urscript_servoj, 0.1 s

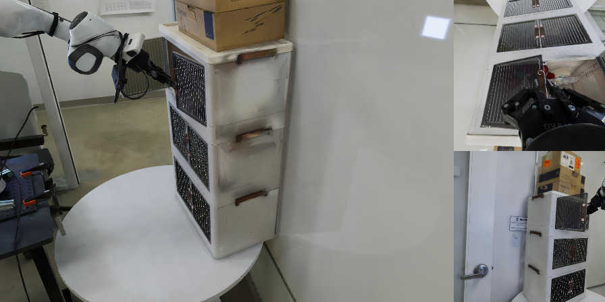R joints 79 -14 -98 -123 -1 173 -15, 668 -243 685, 75 -11 -65, 16 99 2, 25. Camera 259 -1349 1125, 42 74 -52, 87 -49 0
servoj([1.3797, -0.2477, -1.7092, -2.1537, -0.0116, 3.0243, -0.2610])
rq_move(181)

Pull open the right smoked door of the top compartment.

servoj([1.0832, -0.2192, -1.4462, -2.2323, -0.0085, 3.0479, -0.2525])
rq_move(254)
